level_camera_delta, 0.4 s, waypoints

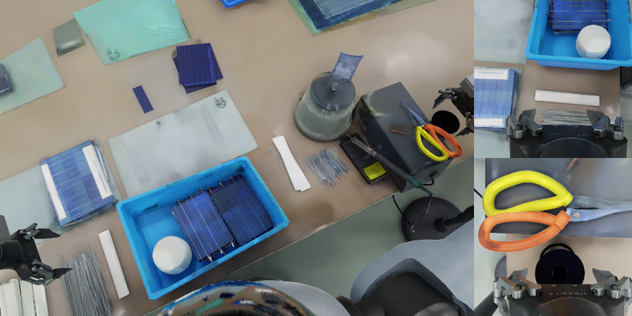R 596 864 484, 0 100 0, -42 0 91, 98. L -373 758 105, 26 95 16, 50 1 -87, 80. Camera 944, 0 92 40, 100 0 0

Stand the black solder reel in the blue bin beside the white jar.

R501516499500500500463 L500500500499500500501
